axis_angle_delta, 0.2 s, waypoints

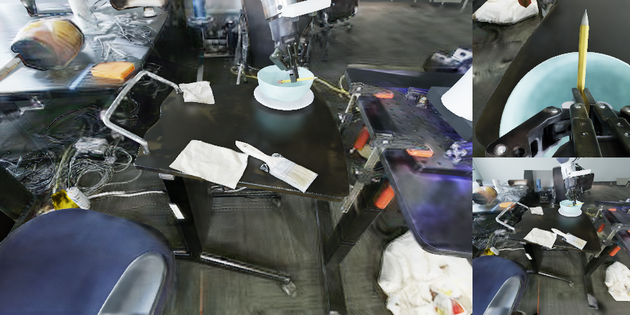R 355 -207 77, -34 31 -89, 72 69 -4, 6. Camera 439 463 386, 10 -71 -70, -99 -13 -1

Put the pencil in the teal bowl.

position: 0.6 0.2 -1.0; rotation: 0.41 -0.90 0.18 2.1; gripper: 0.0
